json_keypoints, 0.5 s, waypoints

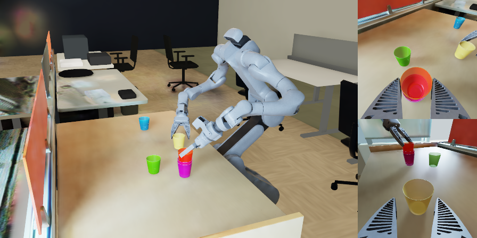R 332 -61 62, 36 78 -50, 91 -42 -1, 97. L 431 301 142, 41 -57 -71, -81 -59 1, 78. Camera 980 1686 864, -32 -88 -34, -94 34 0
{"right": {"points": [288.7, -155.1, 122.1, 278.9, -36.3, 62.1, 384.8, -85.5, 61.0]}, "left": {"points": [381.4, 369.3, 227.7, 391.1, 271.7, 142.8, 470.5, 329.8, 142.1]}}

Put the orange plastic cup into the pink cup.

{"right": {"points": [302.3, -137.8, 96.8, 295.9, -20.1, 36.6, 396.9, -67.5, 36.6]}, "left": {"points": [383.2, 370.1, 199.2, 394.5, 273.0, 114.6, 472.1, 330.2, 114.2]}}
